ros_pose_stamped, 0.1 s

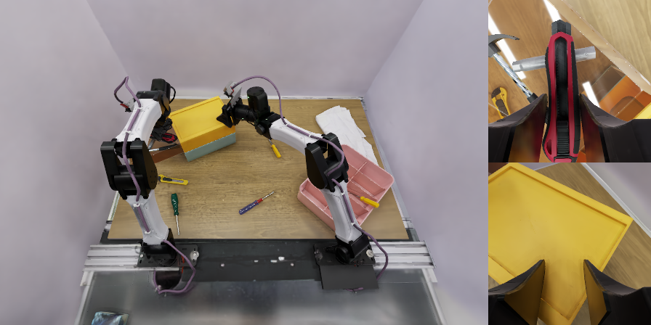R 515 129 163, 46 86 -22, 88 -47 2, 43. L 437 375 132, 24 51 -83, 92 -39 3, 35. Camera -111 44 854, 50 -1 -87, -1 -100 0
right_pose: {position: {x: 0.5148, y: 0.1287, z: 0.1634}, orientation: {x: -0.665, y: -0.408, z: -0.540, w: 0.315}}
right_gripper: {position: 0.0430}
left_pose: {position: {x: 0.4369, y: 0.3752, z: 0.1317}, orientation: {x: -0.794, y: -0.532, z: -0.252, w: 0.152}}
left_gripper: {position: 0.0350}

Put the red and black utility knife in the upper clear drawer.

right_pose: {position: {x: 0.5119, y: 0.1287, z: 0.1448}, orientation: {x: -0.676, y: -0.410, z: -0.527, w: 0.313}}
right_gripper: {position: 0.0440}
left_pose: {position: {x: 0.4294, y: 0.3856, z: 0.1240}, orientation: {x: -0.779, y: -0.536, z: -0.267, w: 0.186}}
left_gripper: {position: 0.0003}
